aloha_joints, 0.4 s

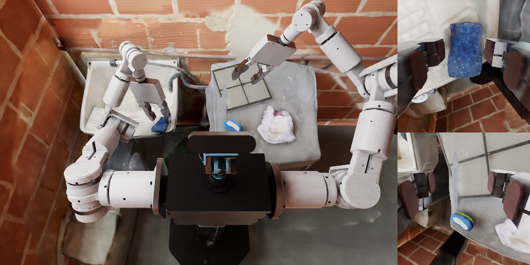R joints 16 69 12 -64 -71 -91 -136, 612 -169 194, 9 41 -91, 6 -91 -40, 101. L joints -142 -87 121 -91 -53 131 -37, 484 271 12, -15 -16 -98, -33 -92 20, 79. Camera -199 45 1152, 47 1 -88, 0 -100 -1
[-2.474, -1.523, 2.106, -1.590, -0.918, 2.286, -0.646, 0.78, 0.279, 1.207, 0.209, -1.111, -1.239, -1.588, -2.377, 1.00]

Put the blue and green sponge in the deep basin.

[-2.451, -1.521, 2.117, -1.604, -0.901, 2.276, -0.656, 0.78, 0.279, 1.207, 0.209, -1.111, -1.239, -1.588, -2.377, 1.00]
